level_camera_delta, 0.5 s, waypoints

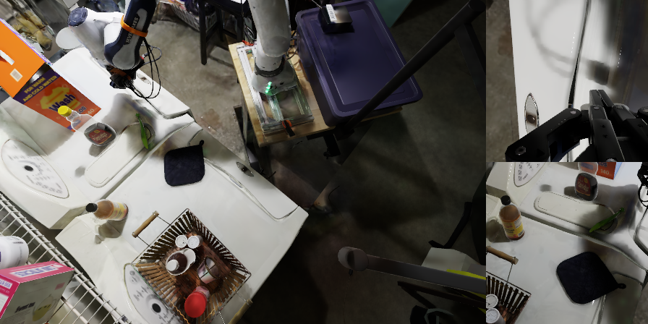R -483 864 585, 1 100 -1, -61 0 -79, 0. Camera 930, 0 96 27, 100 0 0

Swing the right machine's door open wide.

R476565509501502501500
